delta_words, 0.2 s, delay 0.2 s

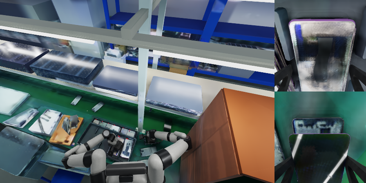R 128 1224 459, 1 100 3, -13 -3 99, 75. L -189 1202 379, 0 100 0, -93 0 37, 88. Camera 1264, 0 74 67, 100 0 0

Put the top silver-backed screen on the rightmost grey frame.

R left 3 down 1 near 1 tipaway 0 close 12 L tipaway 0 open 2
